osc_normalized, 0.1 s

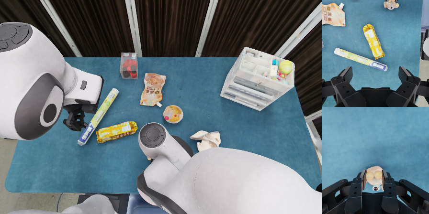R 264 39 63, 0 -1 -100, -100 3 0, 28. L 331 255 325, 1 1 -100, -100 -1 -1, 85. Camera 162 7 861, 36 4 -93, 12 -99 0

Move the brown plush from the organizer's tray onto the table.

[-0.003, -0.006, 0.001, -0.008, 0.002, 0.003, 0.86, 0.000, 0.000, 0.000, 0.000, 0.000, 0.000, -1.00]
